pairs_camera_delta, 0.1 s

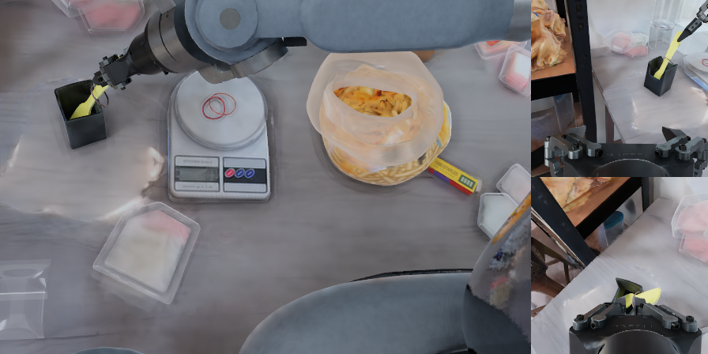R -218 -129 803, -64 10 76, 61 -54 59, 10. L -420 35 726, 13 -45 88, 94 34 3, 103. Camera 853, 20 -41 -89

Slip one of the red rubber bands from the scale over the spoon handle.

R: position x=+5 y=+5 z=-17 rotation rx=+0.2 ry=-0.2 rz=-0.1 grip=-1
